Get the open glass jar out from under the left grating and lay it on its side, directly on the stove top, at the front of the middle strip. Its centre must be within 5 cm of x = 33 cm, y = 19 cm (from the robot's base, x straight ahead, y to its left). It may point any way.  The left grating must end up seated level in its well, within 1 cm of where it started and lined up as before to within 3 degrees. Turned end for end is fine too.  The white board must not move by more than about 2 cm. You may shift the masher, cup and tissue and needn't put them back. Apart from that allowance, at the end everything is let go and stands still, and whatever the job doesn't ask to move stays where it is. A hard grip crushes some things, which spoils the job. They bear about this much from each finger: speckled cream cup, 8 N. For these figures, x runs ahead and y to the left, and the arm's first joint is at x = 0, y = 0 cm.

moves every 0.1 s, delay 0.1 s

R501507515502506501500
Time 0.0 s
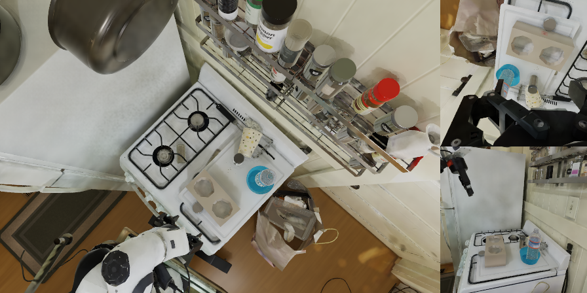C581 R477751225535592517420520557087e407717107

R503515530505512503500
R505527556508522505492
R508536574510529507492
R510542587511534508489
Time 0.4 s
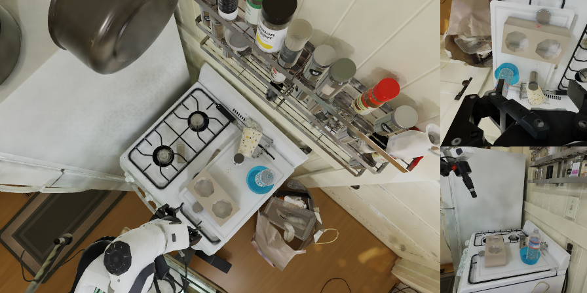C581 R476755234535592518428514568082e408714113

R512544593512536509495
R512542597513536510491
R511540599514536511495
R510539600514537511491
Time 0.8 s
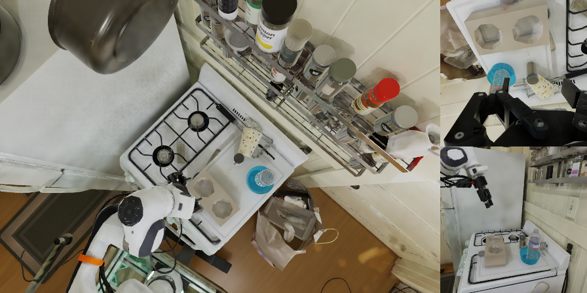C581 R479769258535592518455500590070e411703135

R511539600514537511495
R515540599514536511490
R518542598515536511495
R523545596515536512491
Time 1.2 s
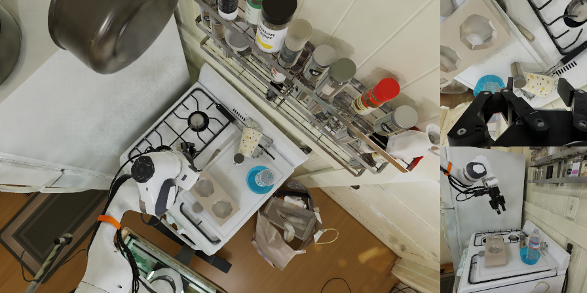C581 R482782283535592517492485598060e426697159

R526547595516536512495
R532551591516535513493
R537555586516534513500
R542557578514533512494
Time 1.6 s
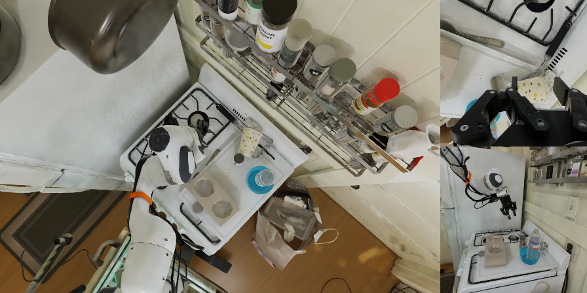C581 R489795306534592519528471592051e453701180

R544557572513531510500
R538547561511526507500
R532536552509521505500
R520519537506513503500
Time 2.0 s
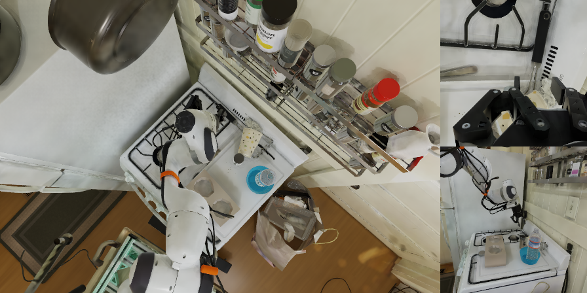C581 R501813323530593520556466575046e470714196

R511506525504508501500
R506497516503504499500
R505494510502503498500
R504494506501502498500
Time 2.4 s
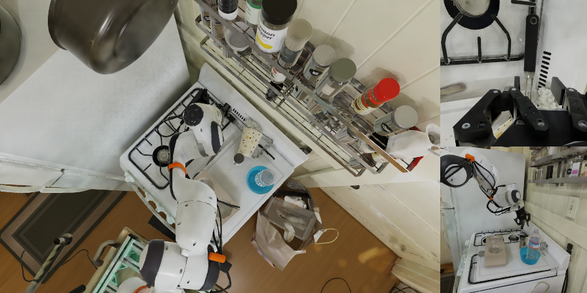C581 R504817329528594521563465570046e473720202

R504495505
R504497503
R503499501
hold
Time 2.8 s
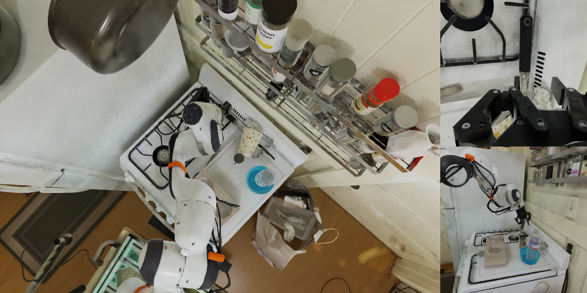C581 R505815331530593522563463568046e473720203

hold
hold
hold
hold
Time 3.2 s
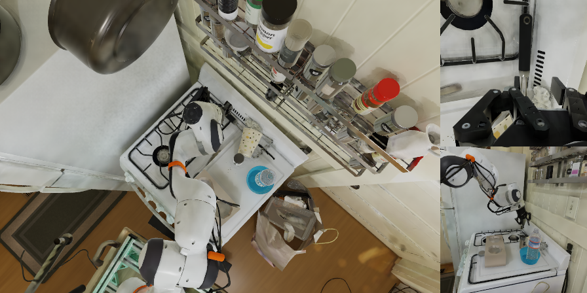C581 R505816331530593521563464568046e473721203

hold
R502514504
R505528507
R504527507
R505534511501498501500
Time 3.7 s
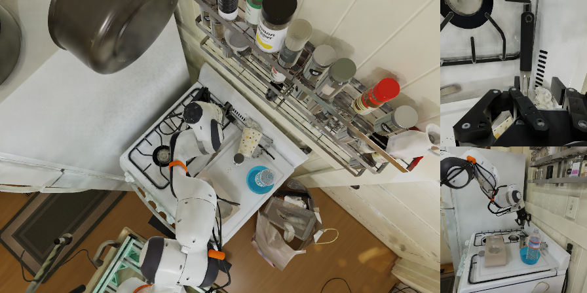C581 R506819330531593520563464569046e473722204

R506537515502498501500
R506535516503498501500
R507534516503498501500
R507532516504498501500
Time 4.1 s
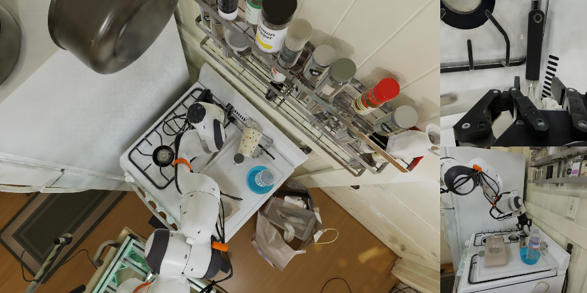C581 R508830332531593518563465570046e475728209

R507526515504499501500
R506521514504499501500
R506518513503499500500
R505516513503499500500
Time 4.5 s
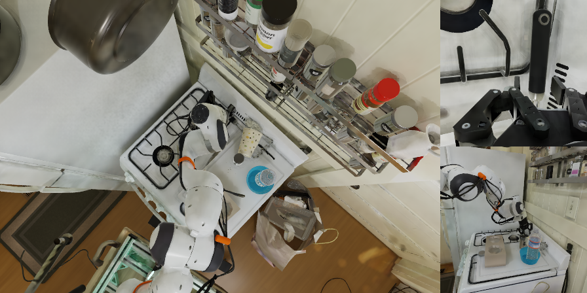C581 R510839334531593519563466570046e477733212

R505515512504499500500
R505516512504499501500
R504511510504499501500
R502506509503499501500
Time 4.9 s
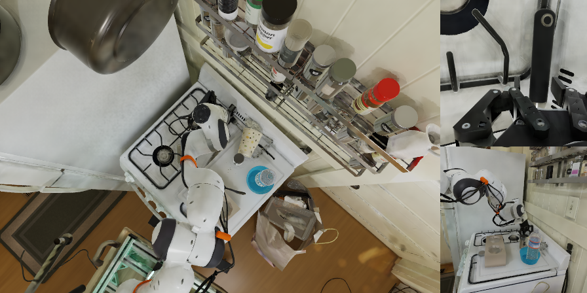C581 R511844335531593519563465570046e477737214

R501501508503499501460
R500499507503499501460
R500498506503498501460
R500499505503498501467
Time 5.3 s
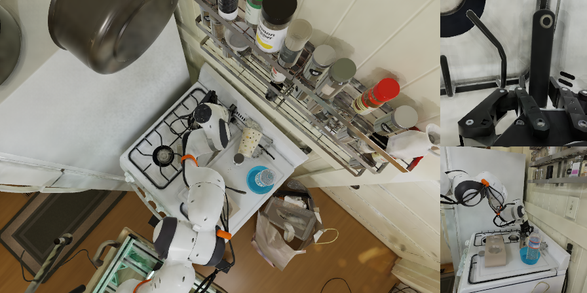C581 R512845337531593519563465569030e478739215

R499500503502499501474
R499500502502499501474
R499500502502499501474
hold
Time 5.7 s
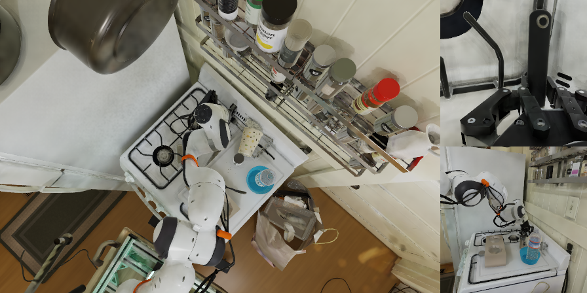C581 R512844337531593521563464569027e478739215

hold
R498501498
R498501498
R499495497
R500490495
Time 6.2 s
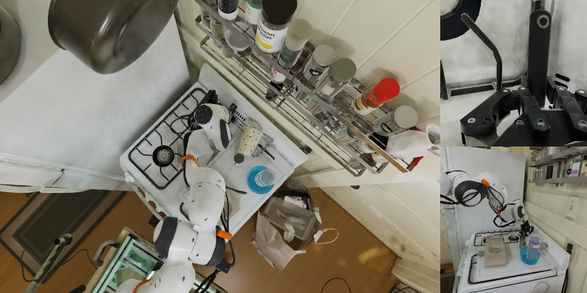C581 R512844338530593522562463569027e478739215

R505489489
R510488485
R510489483
R511489481
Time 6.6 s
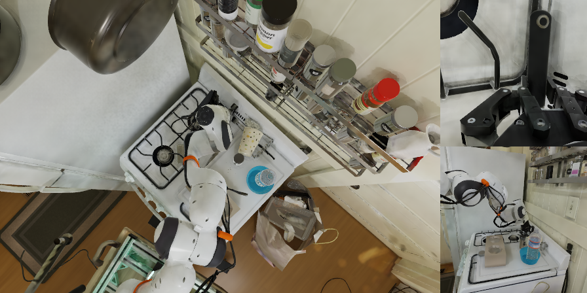C581 R513844338529593524563463568027e479738214

R509489481
R508489481497499499490
R507489482497499499490
R505490484
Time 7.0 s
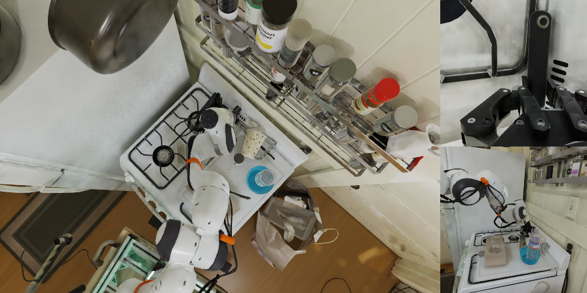C581 R516843335529593524562462568027e480737213

R504491484498500500490
R505491484499500501490
R505492483500500502490
R504493484500500502490
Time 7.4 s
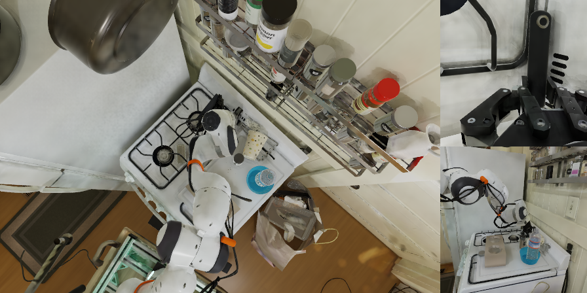C581 R518843334529592525563462568027e481736211

R502494486501500503490
R500495487
R499496487
R499496488
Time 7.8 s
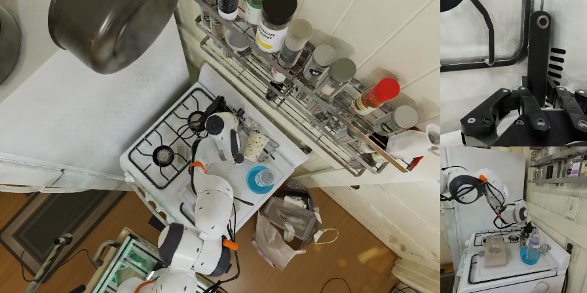C581 R519842333527592528563461567027e482735210

R499496488497500501490
R499496489
R499497491
R499497494
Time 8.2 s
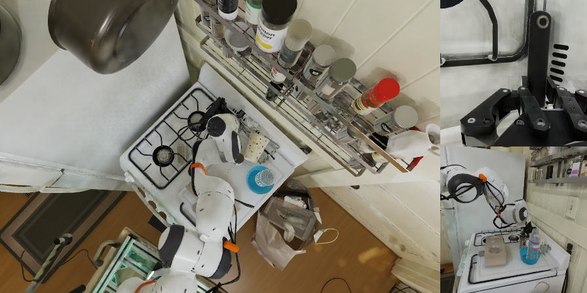C581 R519842332525593528564462567027e482734209

R500497496
R501497498
R502497499
R503498500
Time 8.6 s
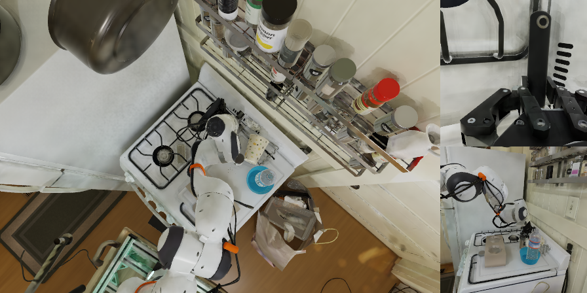C581 R518842330525593526564464568027e482733208

R503499501
R503499501
R503499501
R503499501
R503499501
R503499501
R503500501
R503500501500500499518
R502500501500500499518
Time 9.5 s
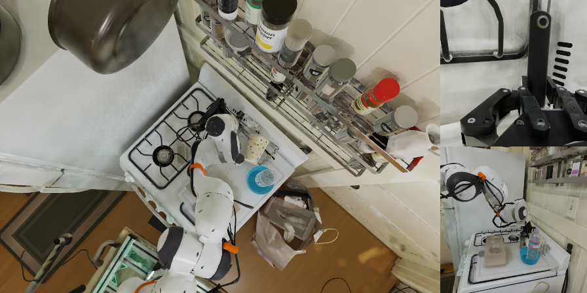C581 R518841330525593526564464568027e482732208

R502500501500500499518
R499501503501500500510
R495504504
R494505504
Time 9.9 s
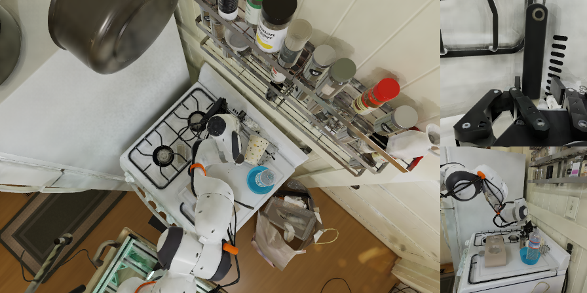C581 R520840330527593525564463567044e482732208

R494505503
R495505503
R496505502
R498505502
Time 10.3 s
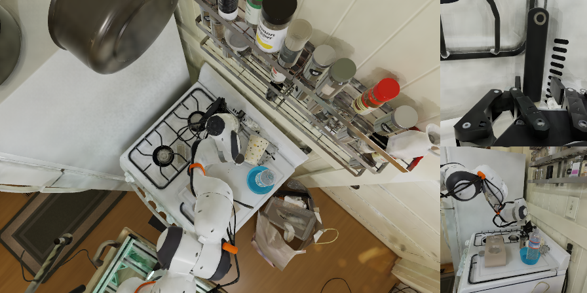C581 R519840330527593525564463568044e481732208

R499503502
R500501502
R496486498
R493471494
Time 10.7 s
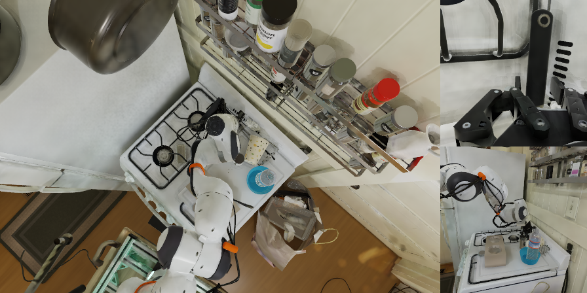C581 R518841330526593525564464568044e481732208

R477460487497496500500
R460453480492492501500
R438462474484484501500
R424473470478478501500
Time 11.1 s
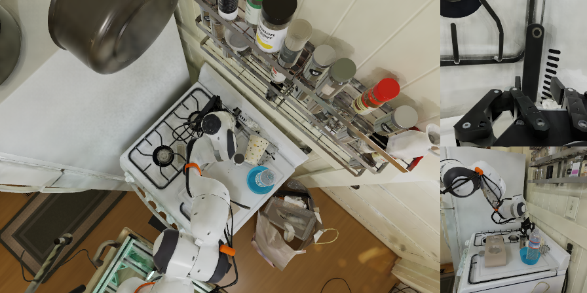C581 R512833331524593526561465571044e479728206

R415484469474474501500
R414491470473472501500
R415493473473471501500
R417492475473471501500
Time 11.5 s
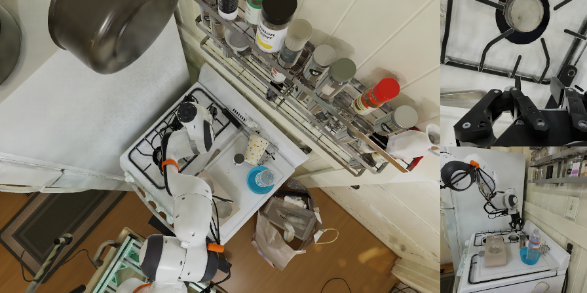C581 R487829325519598509540483590044e471723206

R421490479474471501500
R424489482475472502500
R438492487479477503500
R451495491482482503500
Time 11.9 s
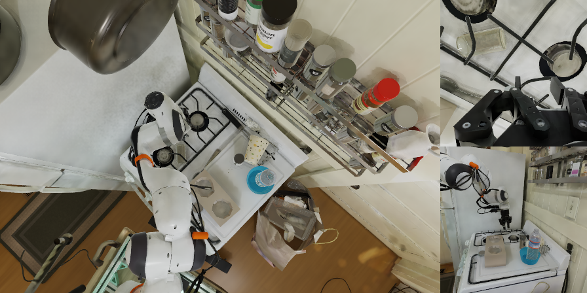C581 R462827318521597491513506599044e463723211

R473497495487489503500
R489498498492494503500
R498497499494497503500
R502496498496498503500
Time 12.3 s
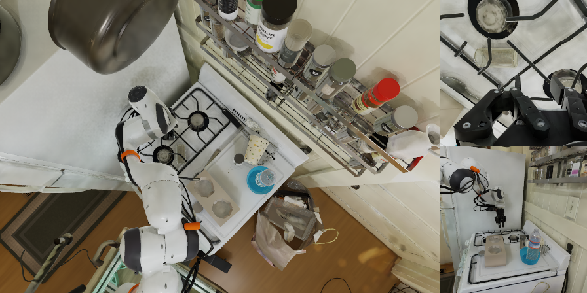C581 R452827317522596484502516599044e459726215

R501495497496499503500
R500495497496499502500
R500496497497499502500
R498498499
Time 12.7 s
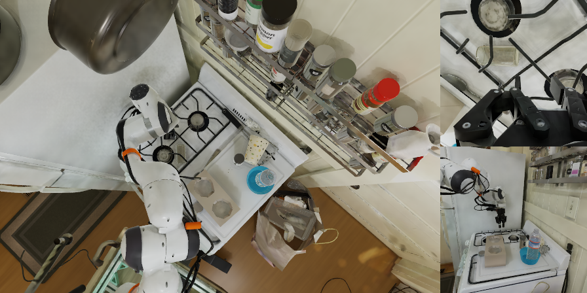C581 R453827316521596482501519598044e459727215

R498499499
hold
hold
hold
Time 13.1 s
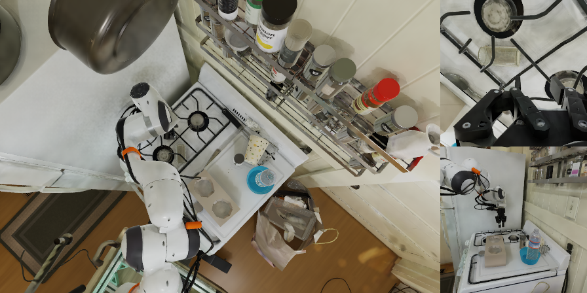C581 R452826316520596481500520598044e459728216

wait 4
R501516500
R501532500
R503543500
R505549501
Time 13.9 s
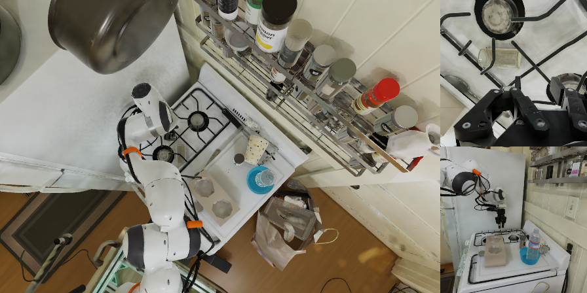C581 R452830315519596479500521598044e460729217

R507542501502500498500
R507533502502499497500
R506524502503499496500
R506520502504499496500
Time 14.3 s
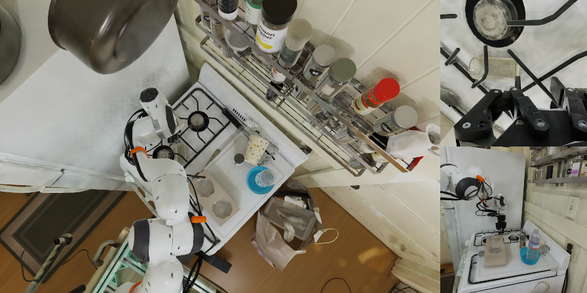C581 R453842314516596477499524597044e462733219

R507519502504500495500
R506521500503500496500
R506517501503500496500
R504512502504500496500
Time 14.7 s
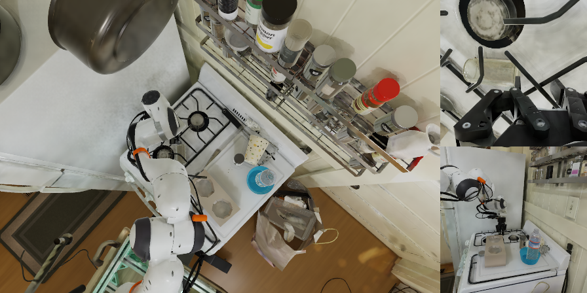C581 R454846313517596477499524597044e462735220

R504507503504500496500
R503504504504500496500
R503503504504500496460
R504503504504500496460
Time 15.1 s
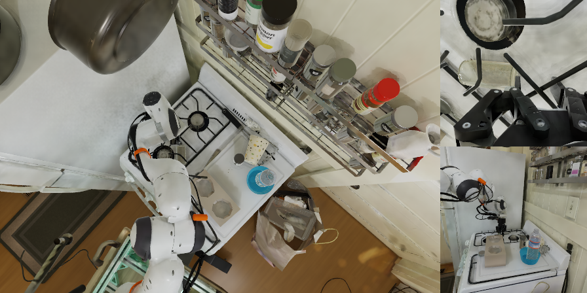C581 R454848313517596477499523597043e462735220

R503502502503500496460
R501501500502500497469
R501501500501500498469
R501501500501499498470
